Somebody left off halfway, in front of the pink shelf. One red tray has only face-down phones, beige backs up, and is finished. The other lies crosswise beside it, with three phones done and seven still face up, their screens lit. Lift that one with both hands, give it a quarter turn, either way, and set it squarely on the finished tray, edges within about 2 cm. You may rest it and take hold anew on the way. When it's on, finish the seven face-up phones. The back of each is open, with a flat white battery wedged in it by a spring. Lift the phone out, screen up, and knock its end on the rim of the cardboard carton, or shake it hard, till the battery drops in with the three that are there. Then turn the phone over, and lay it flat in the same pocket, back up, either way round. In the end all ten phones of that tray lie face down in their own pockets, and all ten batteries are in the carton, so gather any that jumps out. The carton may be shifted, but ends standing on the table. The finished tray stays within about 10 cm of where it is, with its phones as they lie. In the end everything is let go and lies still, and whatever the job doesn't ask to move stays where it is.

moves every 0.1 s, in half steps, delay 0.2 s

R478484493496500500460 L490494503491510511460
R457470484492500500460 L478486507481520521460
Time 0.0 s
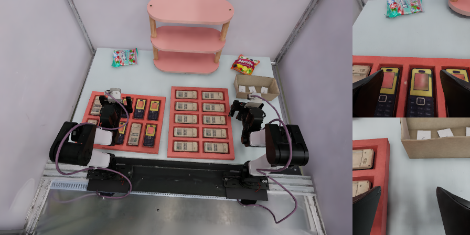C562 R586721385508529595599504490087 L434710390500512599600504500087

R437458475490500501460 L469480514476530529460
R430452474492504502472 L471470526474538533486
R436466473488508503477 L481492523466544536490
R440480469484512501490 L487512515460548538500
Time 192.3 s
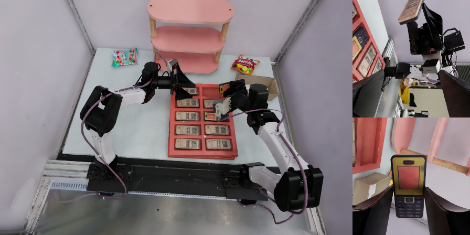C562 R560682383450538578479408532049 L524679382600505504506400495086

R434448470548462537490 L552460535494496492500
R432446468548460535490 L544466528494496494500
R447446481540470528490 L546474498496502496500
R461446490531478518490 L551476475498506496500
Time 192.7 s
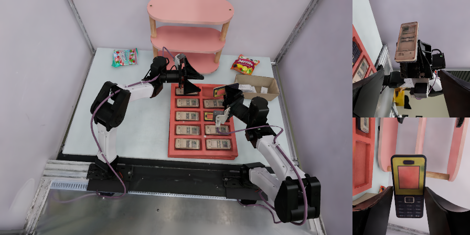C562 R553682377435516575492401515049 L531677389600503504503400499086

R474452499523484511490 L546476465500508496500
R480472503512488505490 L544476466502508496500
R484488503506490504490 L537476474502506496500
R486498505502492502490 L531476478502504496500
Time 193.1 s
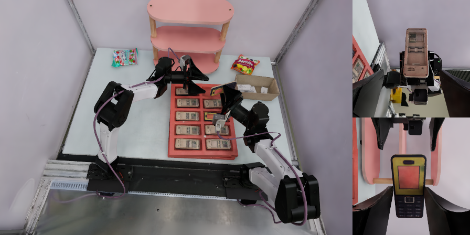C562 R550675376430502571499400502049 L536676384600503500503400501086

R490498505 L529476480502504496500
R492496502 L529476482502504496500
R496494500 L525476487
R498494500 L523476489
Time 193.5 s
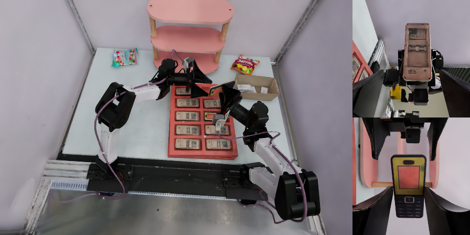C562 R549676376428501569500400502049 L539676381600503497503400501086

L523478489504502496500
L525476487504502496500
L523478487
L522476491
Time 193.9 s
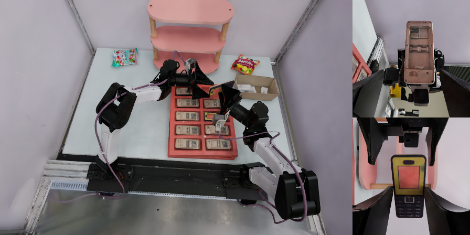C562 R548675376427501569500400501049 L540676379600503496503400501086

L518476495
L516478499
L514478499
L514476499
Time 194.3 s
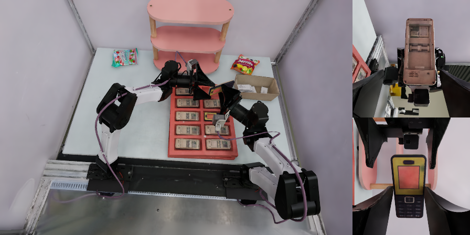C562 R548675376427501569500400501049 L541676378600503495503400501086

L514476499
L514478499
L510482501
L504492502
hold
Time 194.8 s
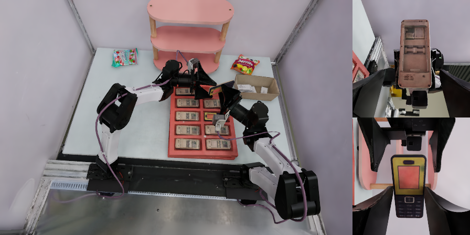C562 R548675376427501569500400501049 L543674377600502495501400499086

hold
hold
hold
hold
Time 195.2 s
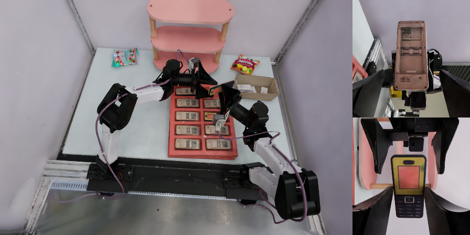C562 R548675376427501569500400501049 L543673378600501495501400499086

hold
L498502500500502500460
L498502500500502500460
L500500500500502500460
L500498498500502500460
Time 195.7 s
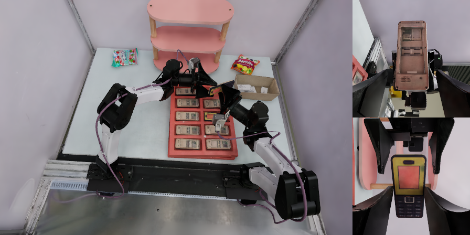C562 R548675376427501569500400501049 L543674378600501495501400500049

L500498500500500500460
L500498500500500500460
hold
hold
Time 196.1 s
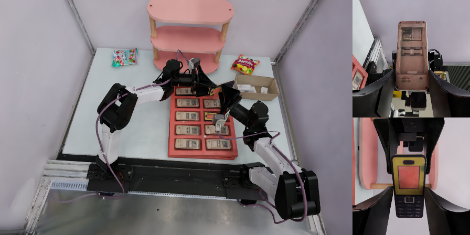C562 R548675376427501569500400501049 L543674378600501495501400500049

R500498500502500500520
R500498500502500500520
R500498500502500500520
hold
hold
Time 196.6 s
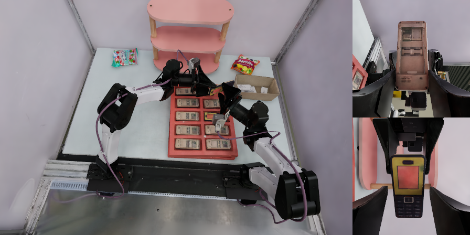C562 R548675376427501569500400501067 L543674378600502495502400500049

hold
hold
R513504487 L491508511518504501490
R529504472 L483516519534506504490
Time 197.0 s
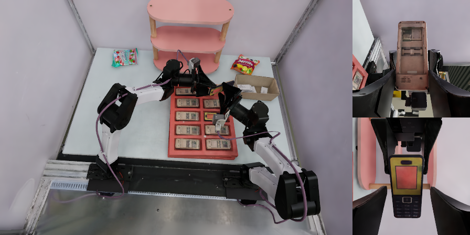C562 R548674376427500569500400500068 L543674378600502495502400500049

R532518468482504499500 L484530529548510507490
R530540468464506496500 L484542537557510511490
R513570477444506495500 L488556543559510513490
R507584490434506496500 L494562538559512513490
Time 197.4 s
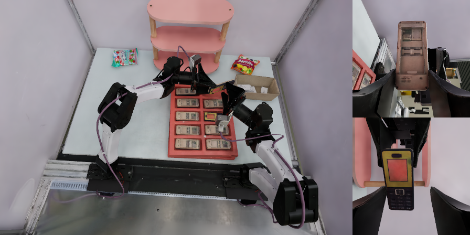C562 R552671372428499570500400499068 L543674381600504493503402483049

R506590496430510494500 L498562534559514513490
R508594494428512494500 L498560532559516513490
R504596494426512494500 L498560532561516513490
R505594490428514494500 L496558534561516513490
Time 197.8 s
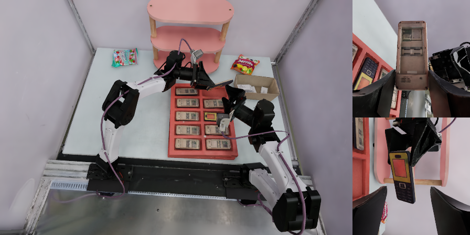C562 R552677372430518569497403523068 L544681387599512491507410456049

R505592490428514496500 L496560534561516515490
R505586486430514496500 L496560534559514515490
R503582486430516496500 L496562532559514515490
R503578482430516496500 L498564534559514513490
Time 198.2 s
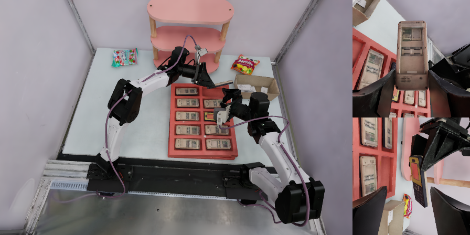C562 R551686373434540563496414550068 L546687393597520489507427432049

R503576480432514494500 L500564536559512513490
R505576478432514494500 L502564536559512513490
R505574476432514494500 L502562534559512515490
R503572474432514496500 L504558534561512515490
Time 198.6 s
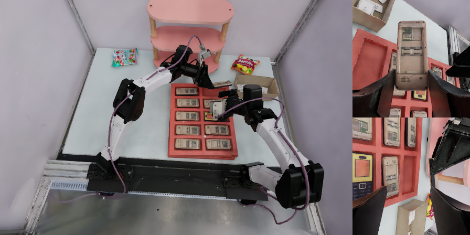C562 R550694374438558553497431572068 L547694398596528491506448415049

R502568472432514496491 L506558532561514513490
R502566470432514494491 L506560530561514513490
R500564466432514494493 L507562524561514513490
R500562464432514494500 L509564518561514513490
